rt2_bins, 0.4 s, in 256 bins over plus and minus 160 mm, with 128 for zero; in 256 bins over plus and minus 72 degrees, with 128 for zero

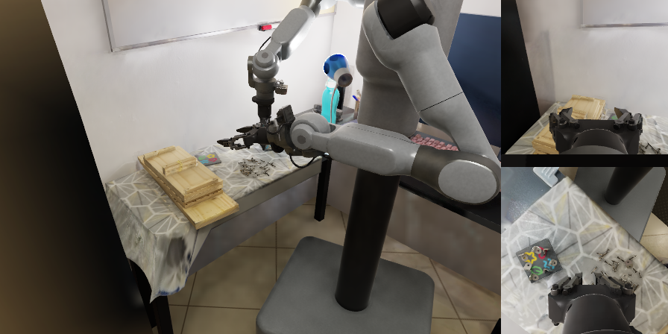R 412 -62 55, 0 0 -100, -33 94 0, 23. L 410 200 211, 94 -18 -29, -17 -98 3, 89. Camera -87 1044 682, 39 -77 -51, -89 -45 0

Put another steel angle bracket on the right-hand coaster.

0 105 189 128 128 127 160 187 128 128 128 128 128 128 0
